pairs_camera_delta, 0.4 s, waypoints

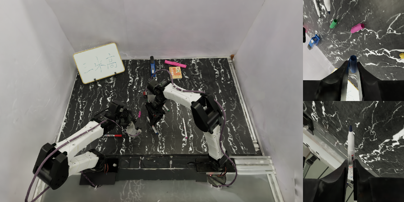R 3 122 944, -42 72 55, 79 -1 62, 9. L -119 74 965, 51 2 86, -55 78 30, 13. Camera 954, -3 -51 -86

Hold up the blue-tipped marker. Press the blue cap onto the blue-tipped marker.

R: position x=-40 y=-7 z=-21 rotation rx=-1.0 ry=-17.8 rz=-5.1 grip=-9 | L: position x=+7 y=-14 z=-9 rotation rx=+3.2 ry=+2.2 rz=-1.2 grip=-13
